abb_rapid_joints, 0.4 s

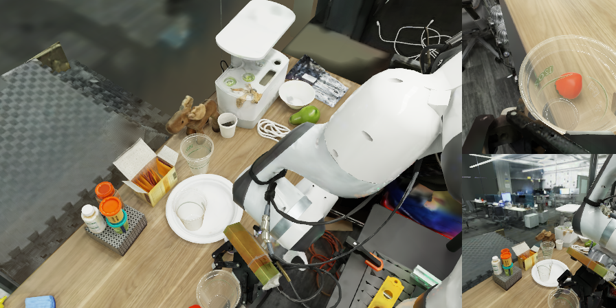R joints 14 16 -2 -150 110 137 16, 405 202 107, 26 72 -64, 94 -34 0, 82. Camera 242 396 978, 34 -49 -80, -82 -57 0
MoveAbsJ [13.6,16.4,-1.7,-150.3,110.0,137.5,16.0], vmax, fine, tool0;
g_MoveTo 81.8;

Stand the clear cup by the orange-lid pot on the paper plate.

MoveAbsJ [12.9,10.9,-2.0,-152.9,106.0,138.0,20.0], vmax, fine, tool0;
g_MoveTo 81.3;
